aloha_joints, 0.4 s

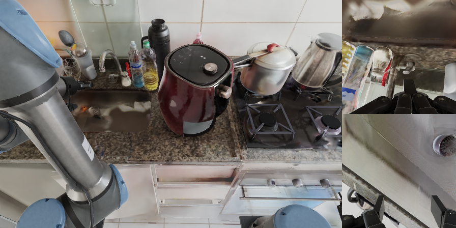R joints -172 -145 -124 -73 185 -24, 188 -688 -72, 100 7 2, -4 75 -66, 60. L joints -50 -104 -137 2 45 212, 575 364 130, 74 -30 -60, 22 95 -21, 0. Camera -110 -5 751, 64 1 -77, 1 -100 -1
[-0.880, -1.812, -2.385, 0.042, 0.791, 3.705, 0.01, -3.001, -2.533, -2.161, -1.265, 3.223, -0.419, 0.69]

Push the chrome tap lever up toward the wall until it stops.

[-0.944, -1.954, -2.305, 0.155, 0.826, 3.631, 0.00, -2.945, -2.786, -2.183, -1.299, 3.419, -0.541, 0.69]
